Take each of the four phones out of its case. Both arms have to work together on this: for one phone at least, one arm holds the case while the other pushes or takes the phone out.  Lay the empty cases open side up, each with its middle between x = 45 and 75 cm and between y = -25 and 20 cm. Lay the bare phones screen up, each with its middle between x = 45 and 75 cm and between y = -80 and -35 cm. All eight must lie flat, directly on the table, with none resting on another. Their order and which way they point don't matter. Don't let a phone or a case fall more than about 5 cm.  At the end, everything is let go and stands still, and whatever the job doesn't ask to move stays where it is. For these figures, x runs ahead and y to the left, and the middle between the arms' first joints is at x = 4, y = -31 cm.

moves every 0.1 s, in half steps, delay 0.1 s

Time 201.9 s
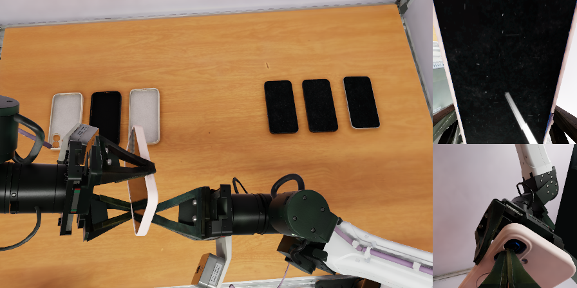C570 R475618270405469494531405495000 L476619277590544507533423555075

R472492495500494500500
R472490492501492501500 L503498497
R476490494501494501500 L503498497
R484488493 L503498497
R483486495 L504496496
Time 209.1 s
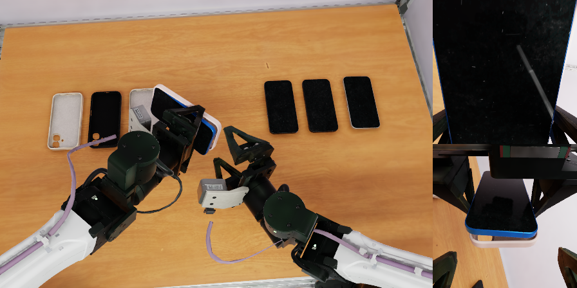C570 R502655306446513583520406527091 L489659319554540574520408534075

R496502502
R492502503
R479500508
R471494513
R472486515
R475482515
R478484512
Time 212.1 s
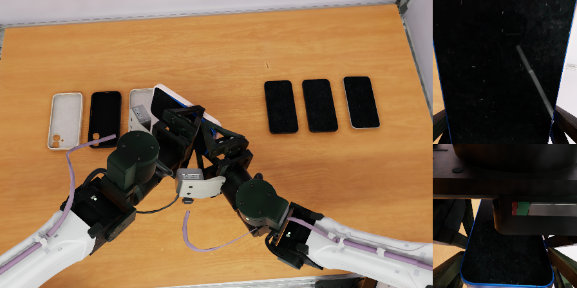C570 R493655310446513583519406527072 L489659319555540574521408534075

R501500499499498499489
hold
hold
hold
hold
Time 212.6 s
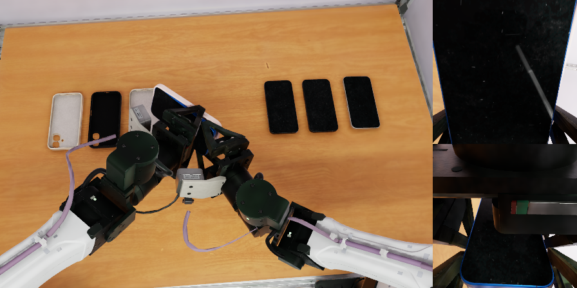C570 R493655310446514583519406528072 L489659319555539574520408534075

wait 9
L499504504
R501502499 L497504506
R503502494 L496506510
R504500493 L495506517
R508500488 L488508524
R512500484 L481510534
R519502477 L467512546
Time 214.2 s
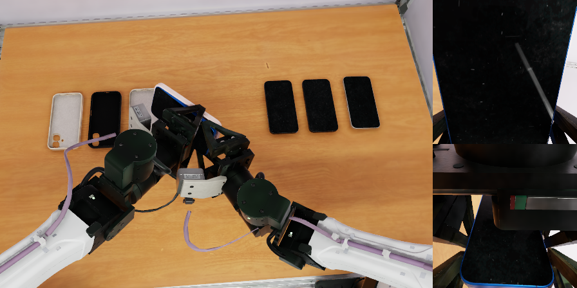C570 R493654310446514583519406528072 L489658320557539572520408534075

R523504473 L456514555500494503490
R527504468 L455512551
R532502469 L456508549
R537504469 L450508552
R542504471 L448506552497506497490
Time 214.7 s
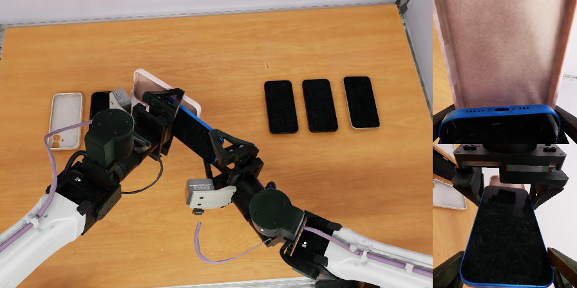C570 R498654304443514581518406528072 L477660331551540576520408534075

R545506471500506500490 L448508552498508496490
R546506472501508501490 L450510549497510497490
R545506476500510503490 L449516548496510499490
R543508483497512503490 L449518548496510502490
R534516502490518510490 L449522545493508510490
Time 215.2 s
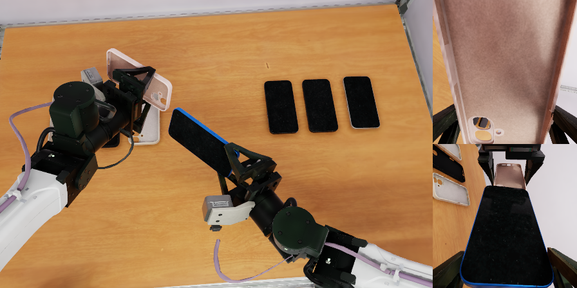C570 R504654298442514580518406529072 L463659342551538577520407532075

R524524518483524517490 L446530542491506521490
R515538536475530526490 L444542538487506531490
R510548551470536532490 L439554533481504540490
R509544561470540540490 L431568526477504544490
R507526568473544549490 L426576520473504546490
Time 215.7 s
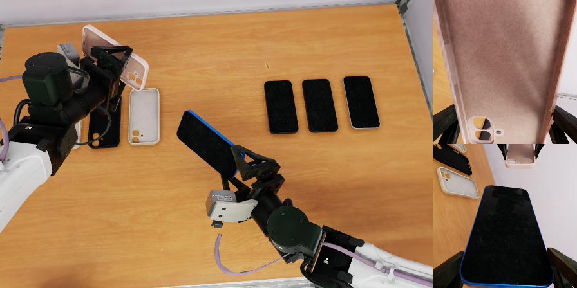C570 R506664302450524583527413541072 L450658352544545578536412531075

R503506569479546557490 L420580515471504547490
R500498572482548560490 L415580511470504549490
R503502572483548561490 L414580504467506549490
R507510571483548558490 L414578498466508548490
R512516569486548558490 L414580492464510546490
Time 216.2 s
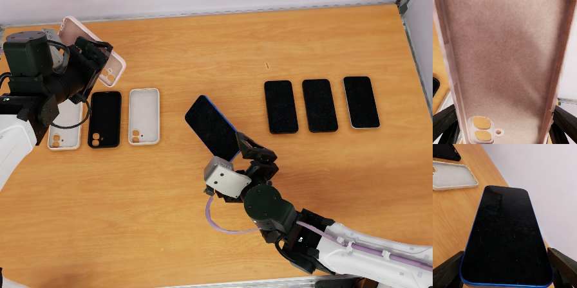C570 R506672312463529588555430546072 L434664358529562573560429536075

R514518569486548558490 L412582485461510543490
R516520568489550558490 L413584478460512542490
R519522567490550557490 L414582474459514541490
R522524567493552557490 L414580468457516536490
R526528566494552555490 L414580463456518535490
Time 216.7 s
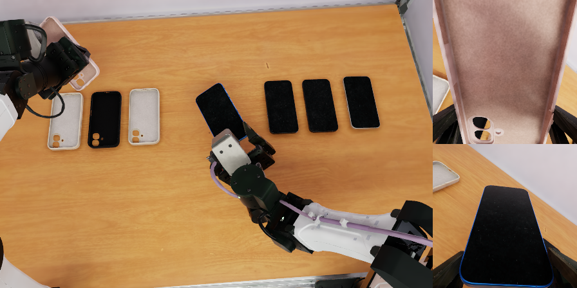C570 R508682322476534591580454538072 L417671359515577562579452540075

R530532564496552557490 L417580457456520532490
R533534561497552555490 L419582448454520531490
R531536557500550552490 L424582444451522528490
R532538553503548549490 L426580441451524525490
R528540543505542541490 L428578437451526522490
